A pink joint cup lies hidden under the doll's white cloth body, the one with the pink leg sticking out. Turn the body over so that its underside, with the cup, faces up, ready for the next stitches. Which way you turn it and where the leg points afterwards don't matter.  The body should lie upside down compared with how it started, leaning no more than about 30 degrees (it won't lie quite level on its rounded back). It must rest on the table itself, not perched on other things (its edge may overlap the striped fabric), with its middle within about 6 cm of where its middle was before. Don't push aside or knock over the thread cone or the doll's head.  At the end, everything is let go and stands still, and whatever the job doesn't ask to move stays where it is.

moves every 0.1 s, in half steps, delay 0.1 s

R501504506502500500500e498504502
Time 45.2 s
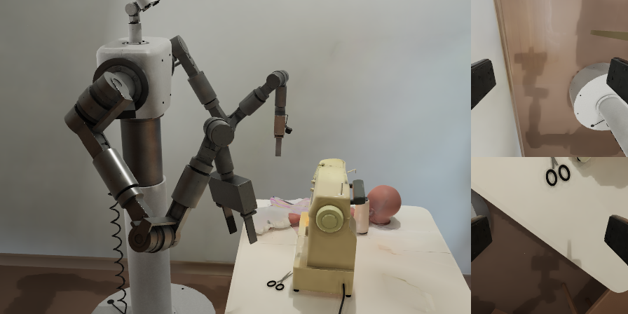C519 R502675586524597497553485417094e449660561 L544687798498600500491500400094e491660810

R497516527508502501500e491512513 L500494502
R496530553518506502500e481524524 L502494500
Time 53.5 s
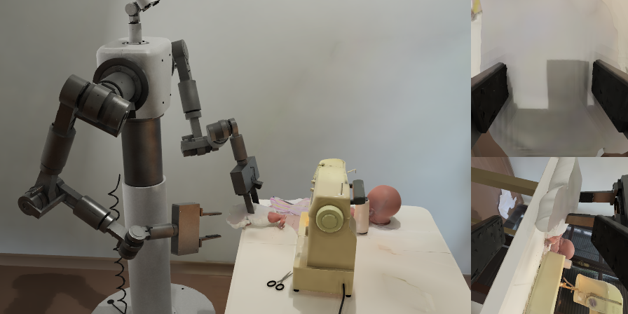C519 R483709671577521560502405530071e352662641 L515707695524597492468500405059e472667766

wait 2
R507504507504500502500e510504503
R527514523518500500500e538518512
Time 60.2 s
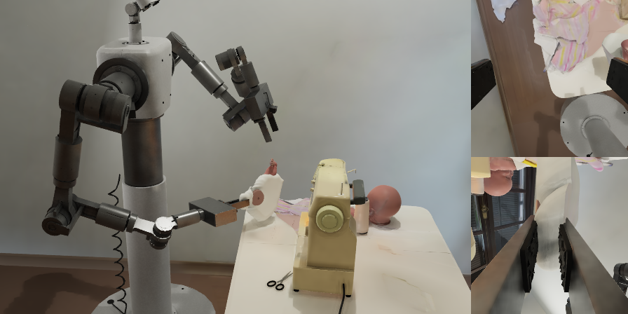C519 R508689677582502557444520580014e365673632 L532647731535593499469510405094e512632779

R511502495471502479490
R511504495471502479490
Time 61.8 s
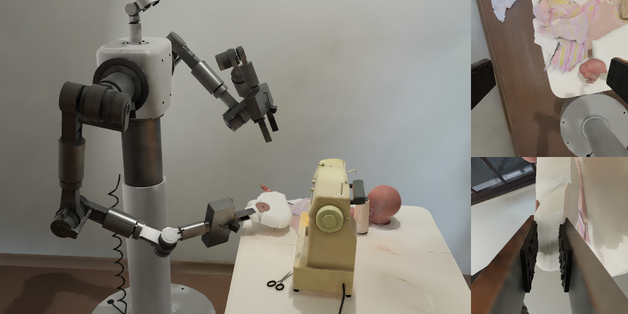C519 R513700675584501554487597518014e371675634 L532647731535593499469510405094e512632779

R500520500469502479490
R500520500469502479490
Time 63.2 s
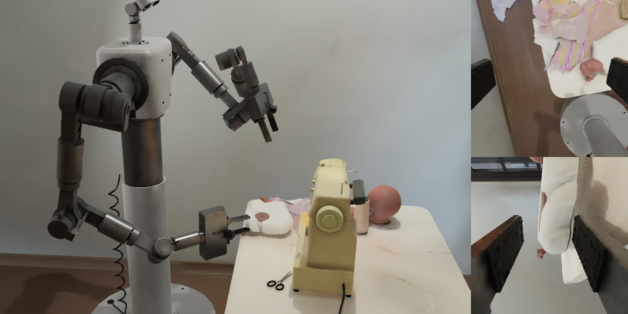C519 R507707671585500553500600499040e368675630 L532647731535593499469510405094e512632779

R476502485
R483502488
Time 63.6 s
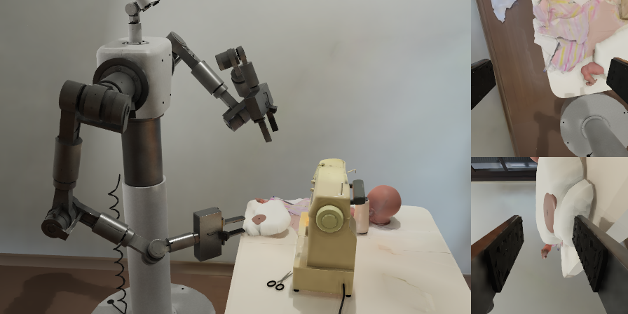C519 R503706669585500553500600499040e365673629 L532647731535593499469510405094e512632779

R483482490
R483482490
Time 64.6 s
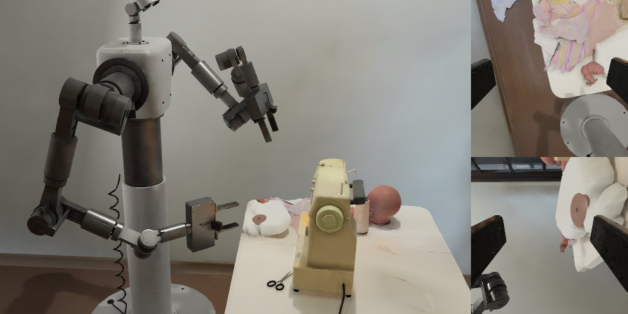C519 R498695665585500553500600500070e357670625 L532647731535593499469510405094e512632779

hold
hold
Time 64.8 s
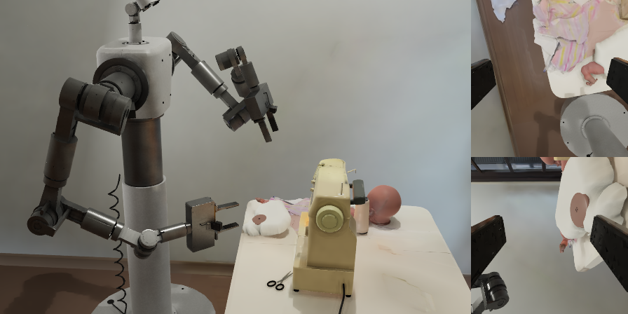C519 R498695665585500553500600500070e357670625 L532647731535593499469510405094e512632779

hold
hold
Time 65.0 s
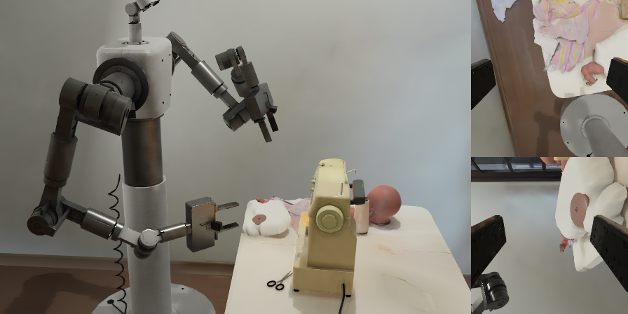C519 R498696665585500553500600500070e357670625 L532647731535593499469510405094e512632779

hold
hold
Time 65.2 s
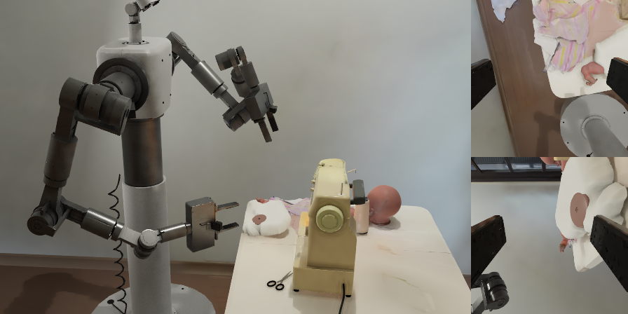C519 R498696665585500553500600500070e357670625 L532647731535593499469510405094e512632779

hold
hold
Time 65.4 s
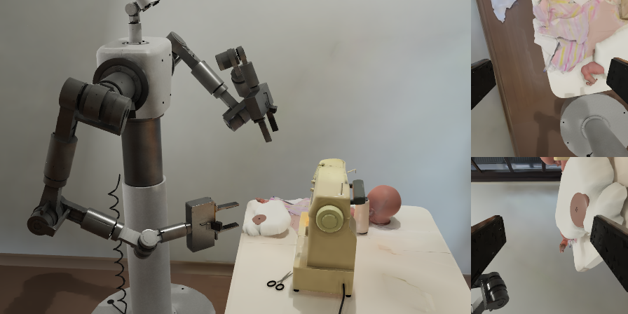C519 R498696665585500553500600500070e357670625 L532647731535593499469510405094e512632779

hold
hold
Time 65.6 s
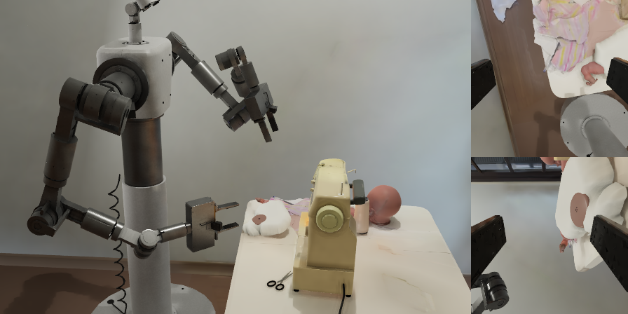C519 R498696665585500553500600500070e357670625 L532647731535593499469510405094e512632779

hold
hold
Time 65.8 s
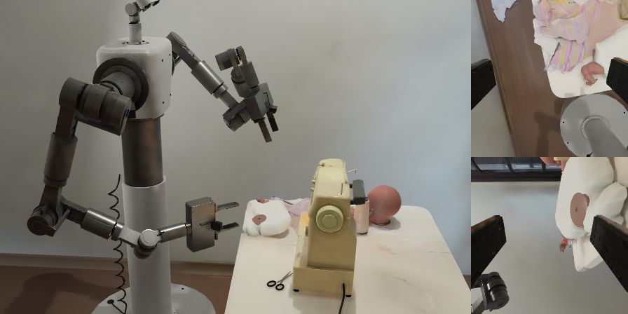C519 R498696665585500553500600500070e357670625 L532647731535593499469510405094e512632779

done
